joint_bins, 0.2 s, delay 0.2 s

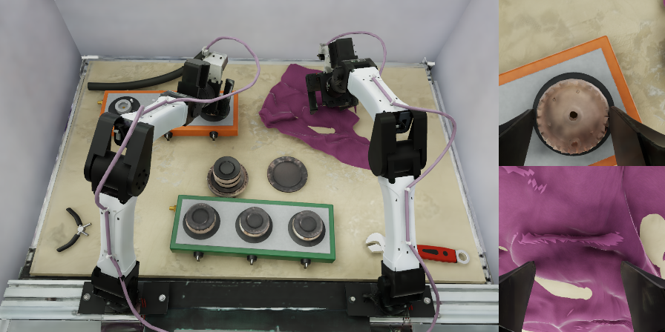R joints 10 140 121 -44 -1 0, 546 -206 38, 44 9 -89, 17 -99 -2, 86. L joints -18 121 85 -2 1 1, 532 124 79, 74 -27 -62, -34 -94 0, 72. Camera -175 32 962, 49 -1 -87, 1 -100 1

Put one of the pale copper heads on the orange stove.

128 128 129 127 128 128 254 128 128 128 128 128 128 162
